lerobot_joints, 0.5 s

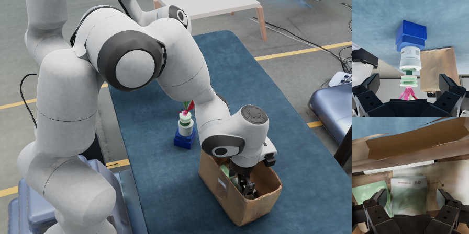R joints 35 19 -28 -141 23 157 -58, 476 -217 42, 1 0 -100, 0 -100 0, 72. L joints 21 11 -13 -138 -53 108 -77, 406 129 151, -21 -82 -54, 97 -24 -1, 85. Camera 111 -695 965, 21 65 -73, 95 -31 0
{"right_j1.pos": 35.5, "right_j2.pos": 19.1, "right_j3.pos": -28.1, "right_j4.pos": -141.1, "right_j5.pos": 22.9, "right_j6.pos": 156.8, "right_j7.pos": -57.6, "right_grip.pos": 84, "left_j1.pos": 20.7, "left_j2.pos": 11.1, "left_j3.pos": -12.7, "left_j4.pos": -138.1, "left_j5.pos": -53.0, "left_j6.pos": 108.4, "left_j7.pos": -76.8, "left_grip.pos": 100}

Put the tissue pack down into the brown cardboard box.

{"right_j1.pos": 41.0, "right_j2.pos": -3.1, "right_j3.pos": -36.9, "right_j4.pos": -140.9, "right_j5.pos": -2.9, "right_j6.pos": 138.2, "right_j7.pos": -38.3, "right_grip.pos": 98, "left_j1.pos": 20.7, "left_j2.pos": 11.1, "left_j3.pos": -12.7, "left_j4.pos": -138.1, "left_j5.pos": -53.0, "left_j6.pos": 108.4, "left_j7.pos": -76.8, "left_grip.pos": 100}
